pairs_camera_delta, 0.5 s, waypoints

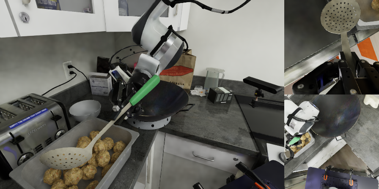R -70 66 373, -43 69 -59, 50 72 48, 17. Camera 492, 1 -89 -46

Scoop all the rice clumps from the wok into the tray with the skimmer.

position x=+3 y=-1 z=-2 rotation rx=+0.3 ry=+0.4 rz=-1.0 grip=-17
